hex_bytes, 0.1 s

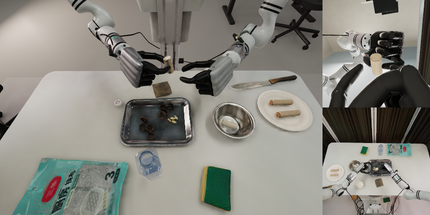R 9 267 313, 97 -21 14, 10 -16 -98, 20, tips -32 95 115, -51 112 136, -39 71 78, -49 76 61, -64 78 50. L 53 291 301, -96 -15 23, -21 -17 -96, 40, tips 22 91 125, 42 127 144, 33 73 79, 47 77 69, 61 81 58. Camera 469, -4 84 54, 100 4 0

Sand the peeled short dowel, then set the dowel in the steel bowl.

800800800800800800FFF8008008008008008008008008008008008008008008007F68068508147E58168D6800800800800800800800800800800800800800800800
